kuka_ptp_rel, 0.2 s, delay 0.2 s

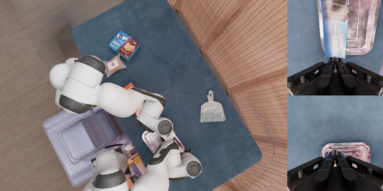R joints -17 -1 4 -157 0 156 19, 389 -343 90, 1 -1 -100, -97 -23 0, 1. L joints -36 13 -12 -136 5 148 -20, 338 -123 84, -1 1 -100, -97 -23 1, 1. Camera 272 -45 1383, 4 9 -99, 92 -39 0

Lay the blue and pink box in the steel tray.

R: PTP_REL {A1 -0.08, A2 0.35, A3 -0.11, A4 0.05, A5 -0.07, A6 0.33, A7 -0.08}
R: GRIP(0.4)
L: PTP_REL {A1 -0.11, A2 0.21, A3 0.01, A4 0.13, A5 0.10, A6 0.08, A7 -0.15}
L: GRIP(0.0)
